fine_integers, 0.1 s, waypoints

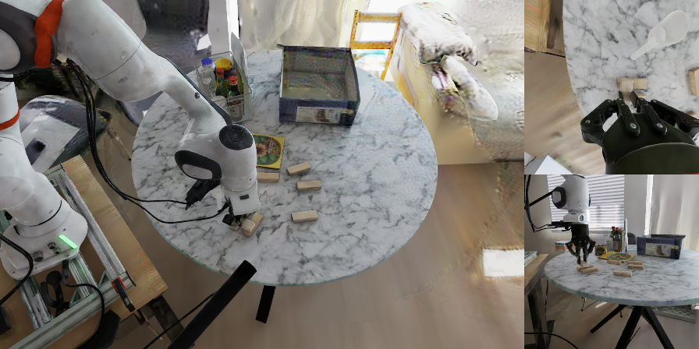R 405 -295 52, -1 2 -100, 93 37 0, 24. Camera 131 -729 942, 38 47 -80, 78 -63 0
40497,-29486,5158,-17454,-25846,-154,2430

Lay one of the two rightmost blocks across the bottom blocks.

40607,-29929,4445,-17994,-25646,-41,1221
